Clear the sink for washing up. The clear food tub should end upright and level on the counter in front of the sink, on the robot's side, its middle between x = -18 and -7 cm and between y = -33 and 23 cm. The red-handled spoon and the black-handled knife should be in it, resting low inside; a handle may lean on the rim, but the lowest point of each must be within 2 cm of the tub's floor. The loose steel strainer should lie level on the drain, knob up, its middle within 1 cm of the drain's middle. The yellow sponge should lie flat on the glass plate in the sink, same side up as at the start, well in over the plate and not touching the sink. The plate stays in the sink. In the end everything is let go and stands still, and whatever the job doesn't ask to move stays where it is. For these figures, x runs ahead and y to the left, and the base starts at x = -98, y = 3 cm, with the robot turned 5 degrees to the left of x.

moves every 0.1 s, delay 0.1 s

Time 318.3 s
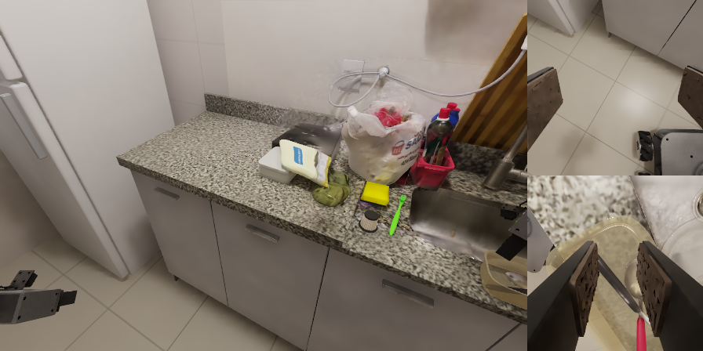C536 R628614338492600500584506553025e677583272 L385634323496583556600503503078e391617202 E500536

R466511544499520504500e481507541
R463510545499520503500e479503544
R462507546499521502500e477500545
R461506547499521501500e474497546
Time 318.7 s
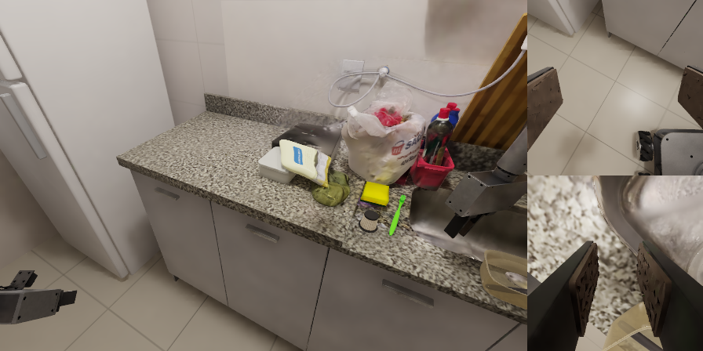C536 R613619356487599502596512523025e668586289 L385634322495583556600503503078e391617202 E500536

R461503547500521499500e473492546
R463501545500521498500e473489543
R466498544502520498500e473486540
R469496542503518497500e474485535
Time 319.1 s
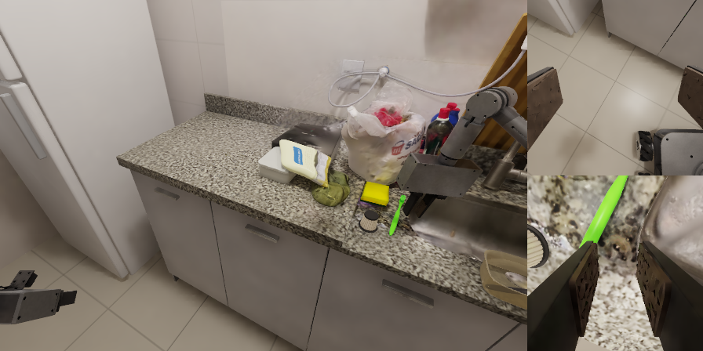C536 R598621376490599505599511490025e657582308 L385634322495583556600503503078e391617202 E500536

R473494538503517497500e475483532
R477491534504516497500e478483527
R482491529504514497500e480484522
R486492524504511498500e484486517
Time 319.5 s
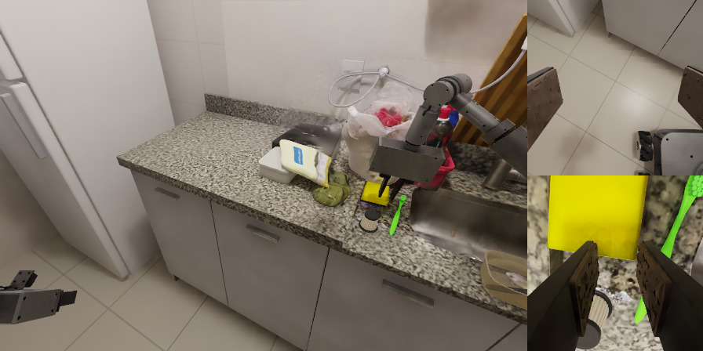C536 R586618393497599513592507462025e647575321 L385634322495583556600503503078e391617202 E500536

R490493518503508499500e489489512
R494496510501504499500e493494507
R497498504e497498503
hold
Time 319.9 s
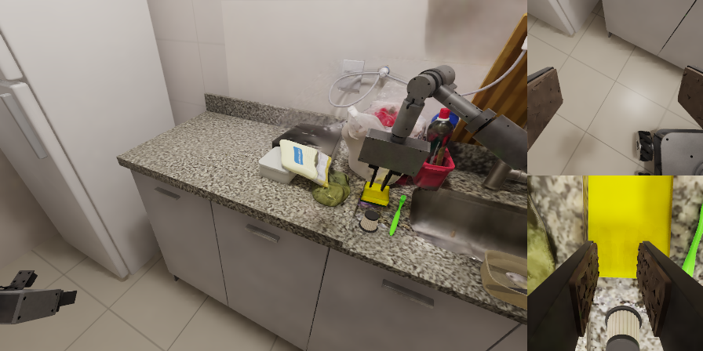C536 R583617398500599515590507456025e643572325 L385634322495583556600503503078e391617202 E500536

hold
hold
hold
R502503500500500501540
R503506500499500501540
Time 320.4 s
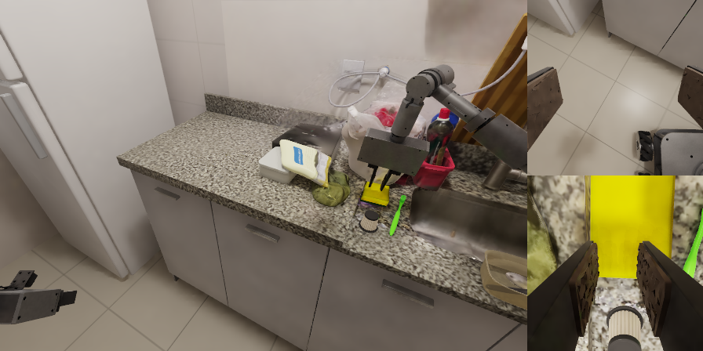C536 R583617398500599515590507456034e642572325 L385634322495583556600503503078e391617202 E500536

R504506501498500501535
R503506501497499502514e493512498
R503506500497499502500e491515498
R503506500
